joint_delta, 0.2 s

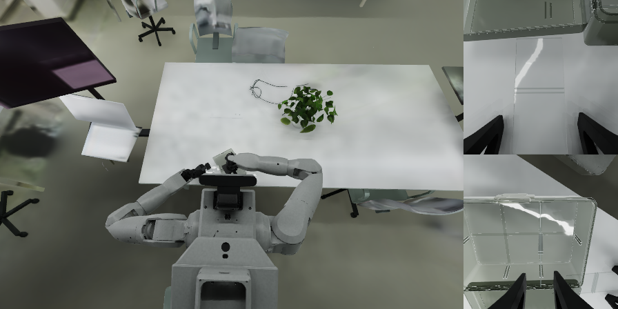R joints -58 -34 92 111 40 40 76, 391 13 97, -2 3 -100, -51 86 4, 24. L joints 0 58 -41 -111 26 28 17, 404 178 15, 36 -54 -76, -86 -52 -3, 66. Camera 1 -17 1339, 38 2 -92, 3 -100 -1

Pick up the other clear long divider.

R504498501502505497498501 L501497498504498497502501
